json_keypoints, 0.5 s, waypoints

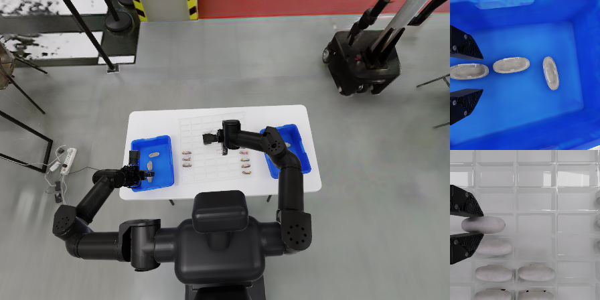R 495 -36 79, 0 9 -100, 100 6 1, 22. L 382 407 60, 31 -8 -95, -8 -99 6, 41. Camera 6 -22 1328, 37 -2 -93, -5 -100 0
{"right": {"points": [494.3, -46.4, 198.5, 473.5, -37.1, 78.8, 515.6, -34.4, 79.2]}, "left": {"points": [344.4, 416.9, 173.2, 379.4, 376.6, 61.5, 384.5, 436.8, 57.8]}}

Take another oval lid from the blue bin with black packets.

{"right": {"points": [492.7, -31.3, 186.5, 481.7, -31.1, 66.6, 501.6, -29.9, 66.5]}, "left": {"points": [352.8, 408.9, 164.8, 383.6, 378.7, 48.8, 383.8, 439.2, 48.9]}}
